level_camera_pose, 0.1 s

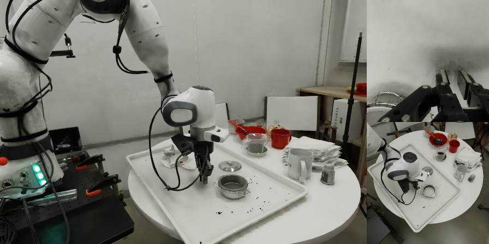R 42 458 745, -3 100 -1, -30 0 96, 20. Camera 485, -2 29 96, 100 7 0
R511615436497600499470500596020

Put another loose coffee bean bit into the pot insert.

R514617436499600500469500595020
